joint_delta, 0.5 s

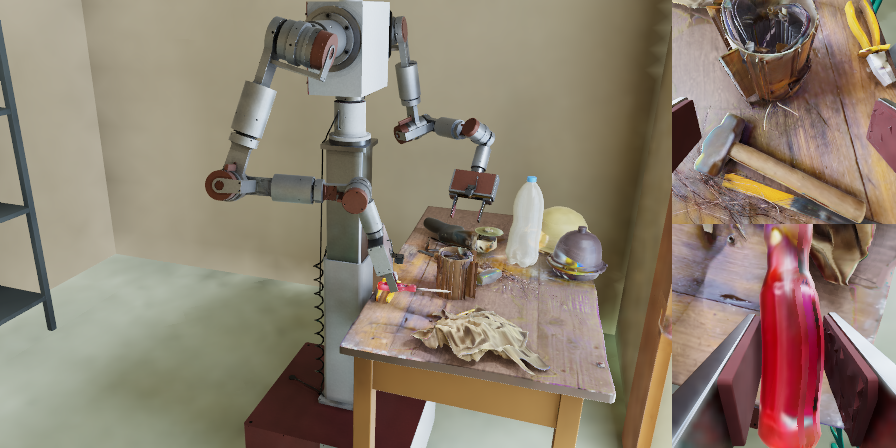R joints 75 -72 -96 -105 19 69 -5, 239 -324 156, 31 12 -94, 27 -96 -4, 26. L joints -97 -75 133 -99 -49 71 58, 367 146 220, -9 -63 -77, -99 13 1, 84. Torso joints 364. Base. Camera 596 -1788 884, -32 88 -34, 94 34 0

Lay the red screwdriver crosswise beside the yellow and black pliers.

R489546473461567519422474 B500500500
